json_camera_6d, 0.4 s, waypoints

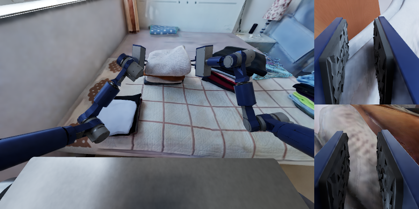R 230 -281 685, -20 -35 91, 11 92 38, 16. L -78 -280 683, 19 -34 92, 15 -91 -37, 15. Base. Camera 539, 2 -65 -76
{"right": {"position": [0.230, -0.281, 0.685], "rotation": [0.974, -0.176, 0.144, 0.110, 0.918, 0.381], "gripper": 0.016}, "left": {"position": [-0.078, -0.280, 0.683], "rotation": [-0.970, -0.212, 0.122, 0.153, -0.915, -0.374], "gripper": 0.015}, "base": [0.000, 0.000, 0.000]}

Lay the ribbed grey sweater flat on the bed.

{"right": {"position": [0.237, -0.262, 0.673], "rotation": [0.975, -0.174, 0.140, 0.109, 0.918, 0.382], "gripper": 0.015}, "left": {"position": [-0.072, -0.261, 0.671], "rotation": [-0.969, -0.214, 0.126, 0.153, -0.914, -0.376], "gripper": 0.014}, "base": [0.000, 0.000, 0.000]}
